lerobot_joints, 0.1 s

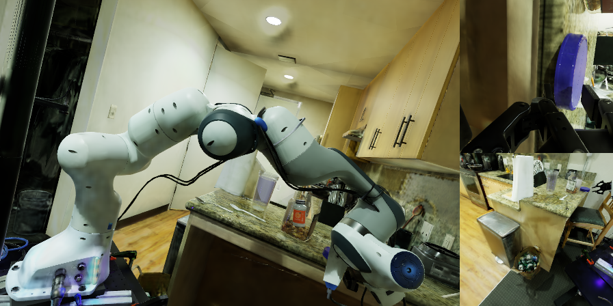R joints -63 48 20 -81 59 118 -29, 649 -422 24, 75 50 -42, 36 23 91, 36. Camera -222 -663 330, 69 72 -8, 71 -64 29
{"j1.pos": -63.1, "j2.pos": 48.1, "j3.pos": 20.0, "j4.pos": -80.6, "j5.pos": 59.3, "j6.pos": 117.5, "j7.pos": -28.5, "grip.pos": 41}

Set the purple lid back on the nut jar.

{"j1.pos": -62.1, "j2.pos": 48.7, "j3.pos": 20.1, "j4.pos": -80.2, "j5.pos": 59.5, "j6.pos": 118.5, "j7.pos": -28.5, "grip.pos": 41}
